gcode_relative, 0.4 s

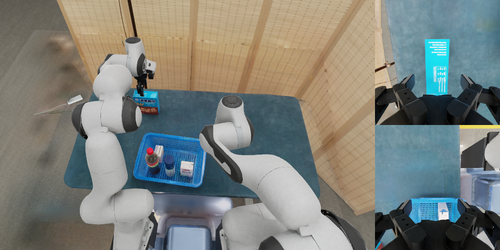R 316 -120 274, 0 -1 -100, -100 4 0, 85. L 680 313 208, 0 -1 -100, -100 -2 0, 85. Camera -191 -4 1203, 55 4 -84, 9 -100 2

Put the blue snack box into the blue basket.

T1 G91 G1 X-0.4 Y0.4 Z-0.5 A0.0 B0.0 C0.0 S84.8
T2 G91 G1 X1.2 Y-0.2 Z-0.1 A0.0 B-0.2 C-0.1 S84.8
